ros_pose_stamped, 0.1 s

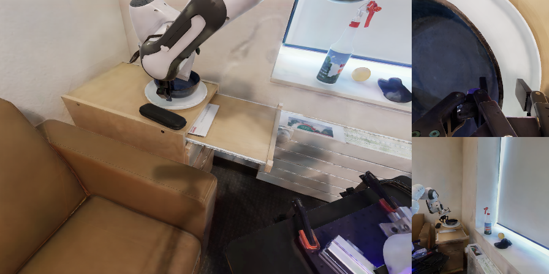R 728 304 45, 25 -17 -95, -82 48 -30, 35. Camera 62 418 470, 66 -27 -70, -33 -94 6
pose: {position: {x: 0.7278, y: 0.3045, z: 0.0450}, orientation: {x: -0.491, y: 0.857, z: -0.137, w: 0.068}}
gripper: {position: 0.0355}

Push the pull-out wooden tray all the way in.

pose: {position: {x: 0.7307, y: 0.3064, z: 0.0534}, orientation: {x: -0.490, y: 0.857, z: -0.137, w: 0.074}}
gripper: {position: 0.0506}
